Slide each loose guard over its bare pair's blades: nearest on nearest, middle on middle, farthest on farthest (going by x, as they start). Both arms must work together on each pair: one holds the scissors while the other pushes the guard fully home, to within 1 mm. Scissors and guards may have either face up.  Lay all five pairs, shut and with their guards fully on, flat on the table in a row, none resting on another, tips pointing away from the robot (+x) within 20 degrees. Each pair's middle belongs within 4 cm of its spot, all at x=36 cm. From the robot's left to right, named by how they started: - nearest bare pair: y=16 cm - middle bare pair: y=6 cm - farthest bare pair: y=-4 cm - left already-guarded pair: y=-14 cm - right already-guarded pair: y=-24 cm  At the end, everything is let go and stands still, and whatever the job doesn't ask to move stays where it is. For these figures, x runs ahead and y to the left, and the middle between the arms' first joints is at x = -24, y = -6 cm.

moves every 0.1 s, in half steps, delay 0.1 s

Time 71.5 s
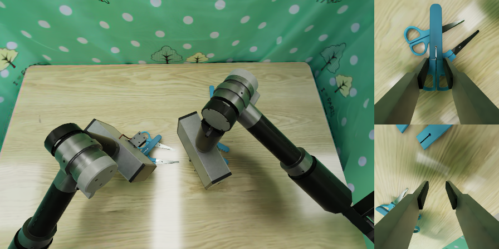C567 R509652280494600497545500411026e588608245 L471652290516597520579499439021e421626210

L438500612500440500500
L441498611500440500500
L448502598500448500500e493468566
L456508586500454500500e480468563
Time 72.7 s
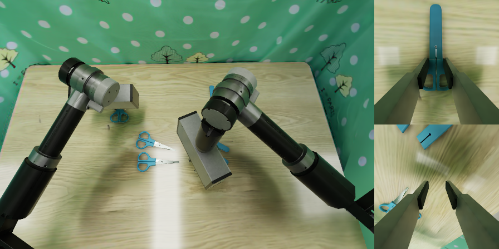C567 R509651280494600497545500411026e589607247 L451659327500597526600499504021e419616231

hold
hold
hold
hold
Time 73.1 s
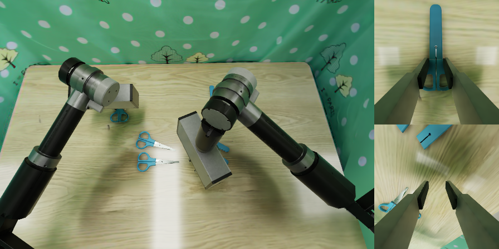C567 R509651280494600497545500411026e589607247 L451659327500597526600499504021e419616231

R500498500500506502500e498504493
R500492502501520504500e492516475
R500486506504536507500e483530452
R510486509504552509500e477540434
R528488511499566510500e475542419
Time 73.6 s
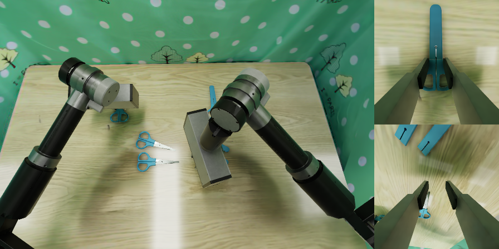C567 R510649282490600502524504403026e588611240 L451659327500597526600499504021e419616231

R552496513498572508500e475540413
R572508510495574505500e478534414
R580516502491570502500e480526423
R572520493492556498500e484518440
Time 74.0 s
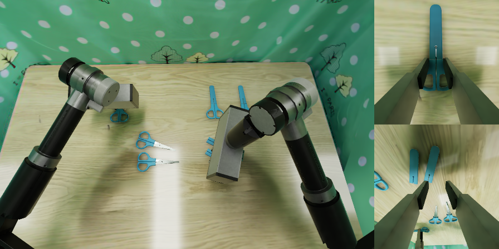C567 R524649286489599506469503405026e583619224 L451659327500597526600499504021e419616231

R545514493494534499500e491510463
R516506496498512501500e497504487
hold
hold
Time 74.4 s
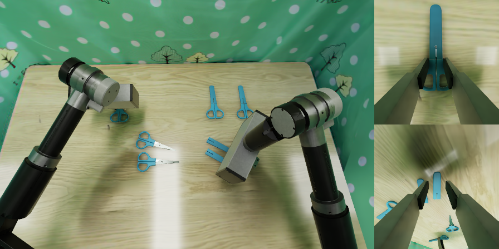C567 R532652285491599505450500414026e581621216 L451659327500597526600499504021e419616231

hold
hold
L500500500500500500514
L500500500500500500509
hold
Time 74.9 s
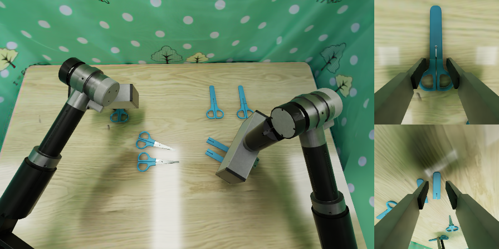C567 R532652285491599505450500414026e581621216 L451659327500597526600499504031e419616231

hold
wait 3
L500494500
L500488500
L502478499
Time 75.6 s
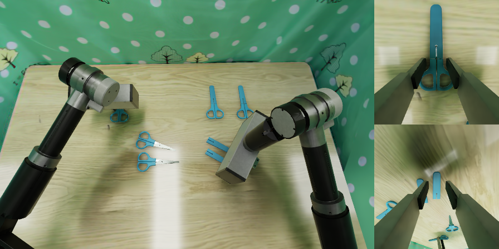C567 R532652285491599505450500414026e581621216 L451659327499597526600500504031e419616231

L502468499500504500500e482492514
L509472488500516500500e469496509
L514478477502528500500
L527488459502544500500
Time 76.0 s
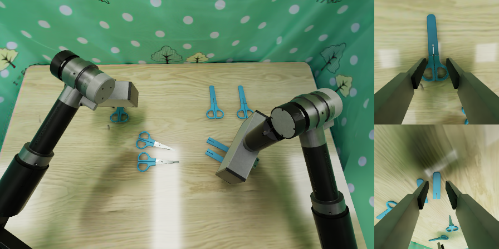C567 R532652285491599505450500414026e581621216 L453653325502597526600499495031e415615232

L537498445500556500500
L543500435500566500500
L547500429500574500500
L545500427500574502500
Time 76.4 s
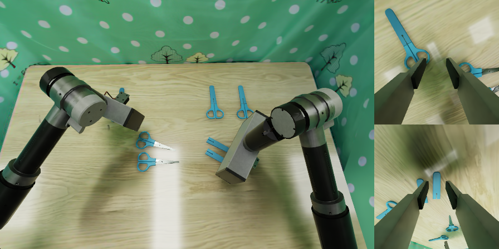C567 R532652285491599505450500414026e581621216 L462651313514596523587499450031e408617229

L545500429500574502500
L547498429500574500500
L545498429500574500500
L541500436500566500500
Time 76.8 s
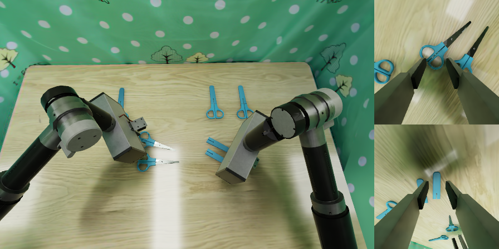C567 R532652285491599505450500414026e581621216 L473652296524597511544499410031e401616229

L537498445500558500500
L526498461500542500500
L517498473502528500500
L508500485502516500500
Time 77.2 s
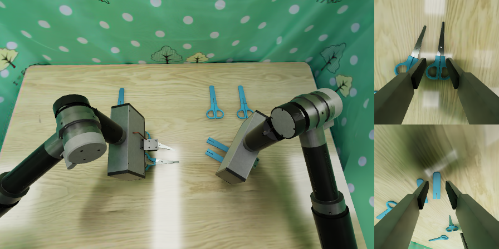C567 R532652285491599505450500414026e581621216 L480651286526596501507499400031e398614232

L503500495
Le510506494
Le510506494
hold
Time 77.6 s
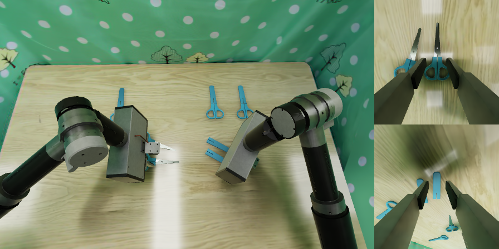C567 R532652285491599505450500414026e581621216 L480651285526597501502500400031e398614232

hold
hold
R500504500 L500504498
R502508500 L499508498500502500500
R502516499500502500500 L499516498
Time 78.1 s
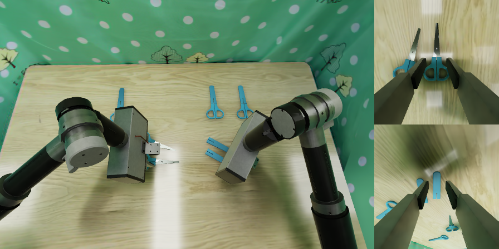C567 R531652285490599505449500414026e581621216 L481651284526597501502500400031e399614231

R500524498 L499524498
R500530498 L499530498
R500532500e515506498 L500532498
R500526498e514504502 L500524498
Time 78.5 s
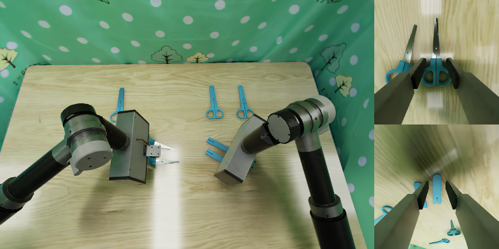C567 R531657285490599506449500414026e582622214 L481656284527596501501500400031e398615229

R504518499 L499516498
R502508500 L498508500e511508490
Le512506493
hold
